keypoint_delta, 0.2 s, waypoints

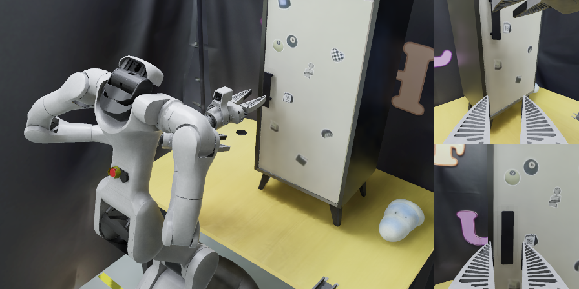R 140 880 1596, 69 0 73, 73 0 -69, 58. L 28 1074 1581, 97 20 16, 16 0 -99, 64. Camera 1404, 0 56 83, 100 0 0

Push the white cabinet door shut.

done
